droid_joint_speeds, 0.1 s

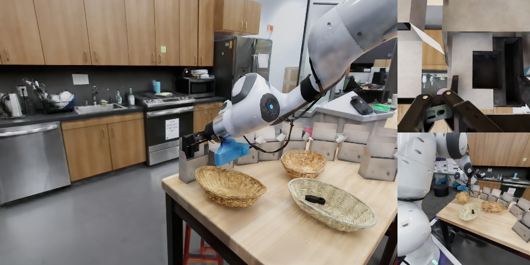R joints -10 23 21 -102 -146 174 138, 735 175 147, 84 16 -52, -19 98 0, 72. Camera 77 516 423, 84 -45 -31, -47 -88 1

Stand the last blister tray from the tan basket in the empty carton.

[0.03, 0.08, -0.07, 0.01, 0.19, 0.06, -0.22, 0.29]
